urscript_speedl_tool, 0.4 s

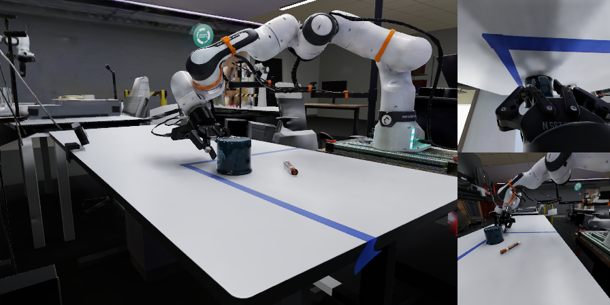R -25 182 929, 43 68 -59, 82 -1 58, 51. Camera 218, 0 19 98, 100 1 0

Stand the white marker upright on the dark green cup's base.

speedl(in_tool([0.000, 0.000, -0.002, 0.00, 0.00, 0.00]), a=5)
rq_move(108)
